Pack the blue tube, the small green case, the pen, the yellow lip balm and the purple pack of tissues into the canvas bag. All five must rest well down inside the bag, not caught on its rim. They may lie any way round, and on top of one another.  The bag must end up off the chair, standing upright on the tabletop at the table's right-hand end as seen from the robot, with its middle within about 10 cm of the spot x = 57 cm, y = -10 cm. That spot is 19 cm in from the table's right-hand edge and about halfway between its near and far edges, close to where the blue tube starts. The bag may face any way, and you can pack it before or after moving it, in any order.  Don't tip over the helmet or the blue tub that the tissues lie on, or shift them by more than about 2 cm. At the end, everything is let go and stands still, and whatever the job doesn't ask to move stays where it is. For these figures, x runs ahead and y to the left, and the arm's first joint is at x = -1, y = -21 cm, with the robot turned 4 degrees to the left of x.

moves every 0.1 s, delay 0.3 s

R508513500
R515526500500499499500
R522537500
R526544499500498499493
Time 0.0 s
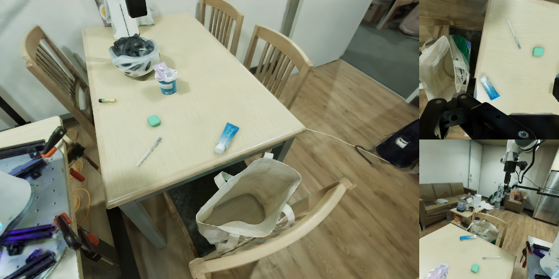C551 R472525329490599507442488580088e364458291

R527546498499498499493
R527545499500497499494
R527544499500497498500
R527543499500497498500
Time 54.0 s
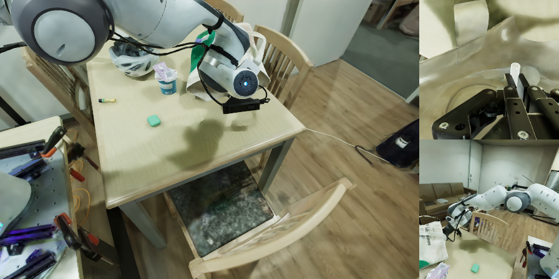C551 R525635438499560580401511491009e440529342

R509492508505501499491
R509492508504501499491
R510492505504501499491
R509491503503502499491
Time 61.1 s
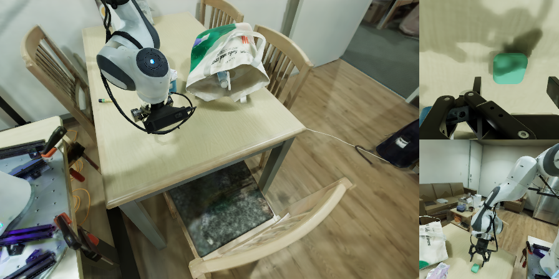C551 R447638391474588539416499446077e415481337

hold
R499498499
R499498499
R499498499
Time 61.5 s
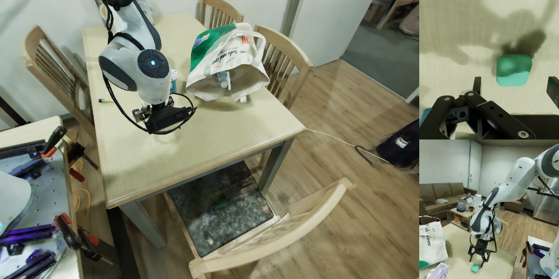C551 R448639391475588539416500446077e415482337

R499498499
R499498499
R499498499
R499498499
R499498499
R499498499
R499498499
R499498499
R499498499
R499498499
R499499499
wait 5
R499505501
R497509502
R496512503
R497512503
R498515502
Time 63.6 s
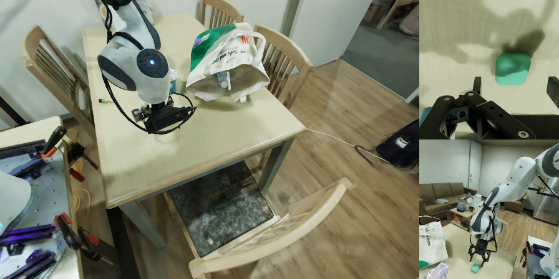C551 R447639391475588540415500447077e415481337

R499516502
R499517503
R500518504
R501517505
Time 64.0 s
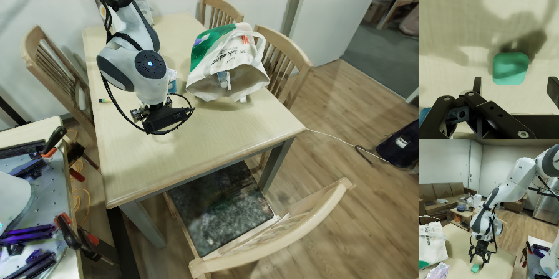C551 R446640391475588540415499447077e415482338

R503515505
R504513506
R505511506
R505510506
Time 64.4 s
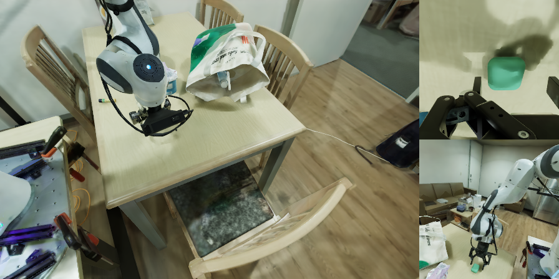C551 R444642391474588539415499447077e416483338

R505509506500500499460
R505509505500500499460
R504509504500500500460e509508501
R503507503500500500460
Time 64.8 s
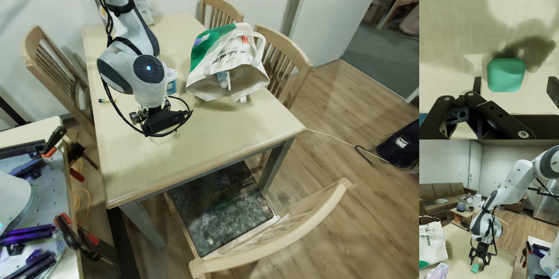C551 R444643391474588539415499447076e416484339

R502504501500500500460
R502501500500500500460
R501500498500499500460
R501500498500499500460
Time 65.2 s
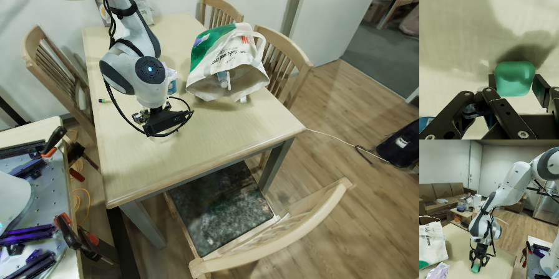C551 R445645393475589539415499447045e417485340

R500500498500499500460
R500500498
R500500498
hold
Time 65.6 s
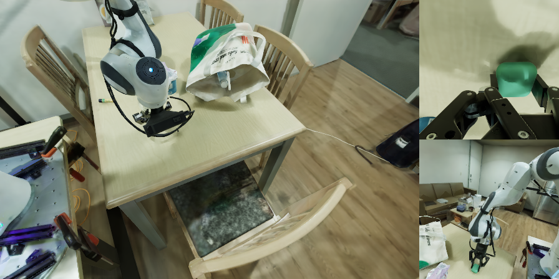C551 R445645393475588540415500447043e418486339

hold
hold
hold
hold
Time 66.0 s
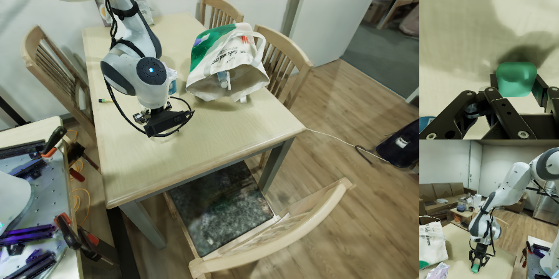C551 R446645393475588539416500446043e418486339

hold
R503481500
R507462501
R521458505502505501490
R531458510505509502490
R534464512507511504490
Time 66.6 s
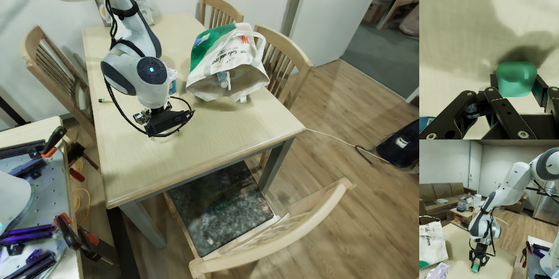C551 R446645392475589538416500446043e418485339

R538474513507511504490
R541482515507511505490
R542486517507511505490
R543490519507511505490
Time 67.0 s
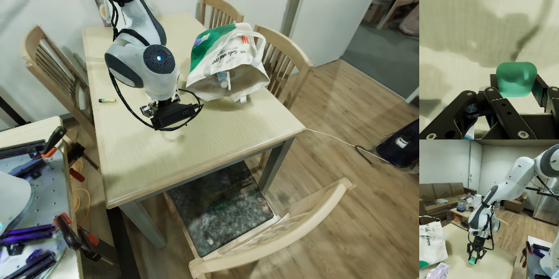C551 R458635394479588543412502453043e417482335

R544493520508511505490
R544494521508511504490
R546494522508512504490
R547493523508512504490
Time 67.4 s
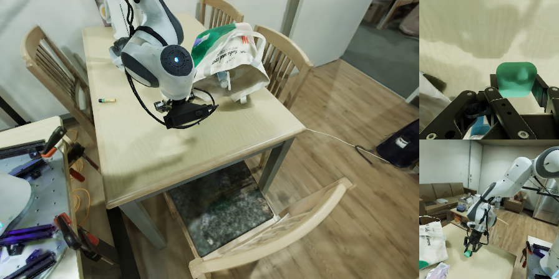C551 R469633396482585549408503461043e420484333

R546493524508512505490
R547492524509512505490
R548492524509512504490
R547492523509511504490
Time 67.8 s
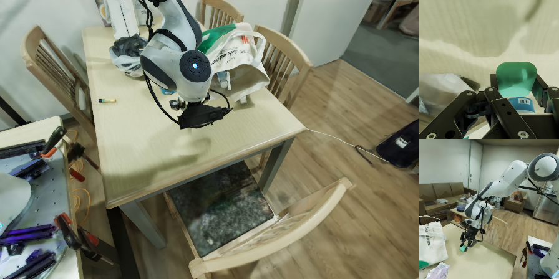C551 R485632399487582556404504472043e426489333

R547492523509511504490
R548492524509511504490
R548492524509511504490
R548492525509511504490
